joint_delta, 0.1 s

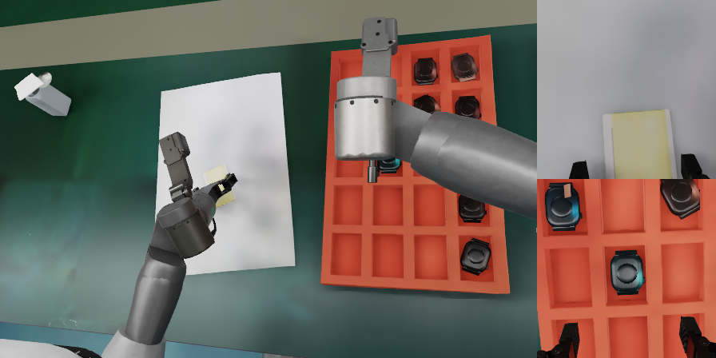R joints 75 46 -84 -111 148 25 -80, 427 -134 198, 31 1 -95, 2 -100 -1, 71. L joints 8 4 15 -107 -50 44 64, 400 212 28, 52 24 -82, 42 -91 0, 66. Camera 153 -188 870, 28 31 -91, 10 -95 -29

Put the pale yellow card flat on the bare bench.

R500500500500500500500501 L495499504509502494498499
